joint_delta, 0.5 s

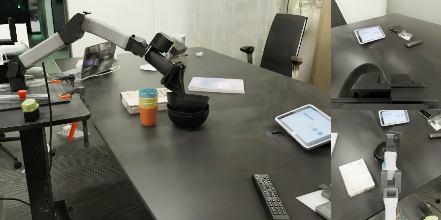R joints -22 151 127 -11 17 7, 607 -286 148, 63 -56 -54, -63 -77 6, 4. Camera 246 -1440 556, 23 90 -36, 97 -25 0

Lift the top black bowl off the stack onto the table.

R498331468506406594496
